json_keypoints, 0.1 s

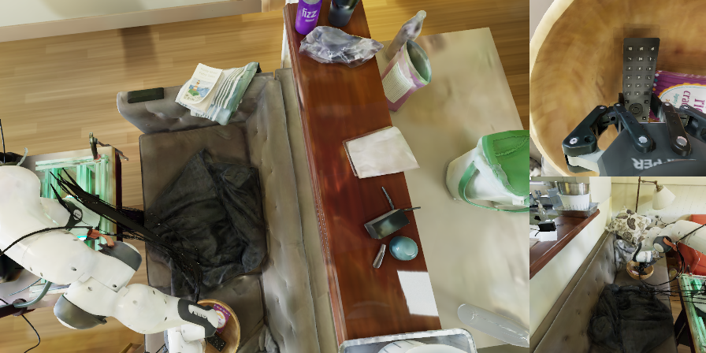R 365 -543 66, 3 -8 -100, 69 72 -4, 44. Camera 681 -138 1354, 3 21 -98, 99 -13 0
{"arm": {"points": [361.4, -532.8, 185.9, 343.4, -566.2, 67.6, 387.5, -519.8, 65.1]}}

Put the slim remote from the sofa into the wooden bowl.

{"arm": {"points": [364.3, -531.0, 190.3, 360.5, -546.6, 70.7, 377.0, -529.2, 70.3]}}
